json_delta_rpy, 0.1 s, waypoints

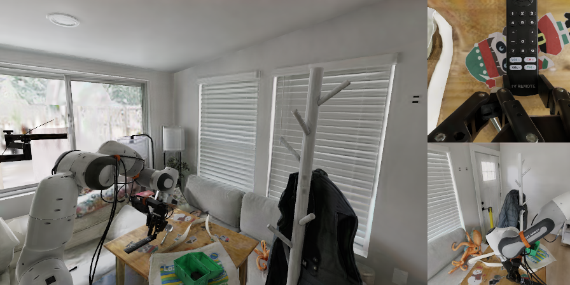R 441 168 37, -42 -10 -90, -15 99 -4, 37. Camera -54 -728 668, 71 69 -15, 70 -71 3

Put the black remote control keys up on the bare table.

{"arm": {"position": {"x": 1.5, "y": 9.9, "z": -14.0}, "rotation": {"roll": 1.6, "pitch": -0.3, "yaw": -0.6}, "grip": 0.00}}
